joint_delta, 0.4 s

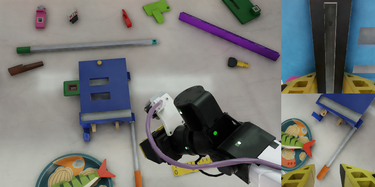R joints 41 72 48 -30 -19 9, 213 -54 136, 22 61 -76, 65 -67 -35, 29. L joints 24 113 86 -61 0 -33, 345 458 58, 2 2 -100, 84 -54 1, 28. Camera 3 2 859, 40 -5 -91, -3 -100 4

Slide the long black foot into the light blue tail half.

R442449443623365349501 L462331346609592529472
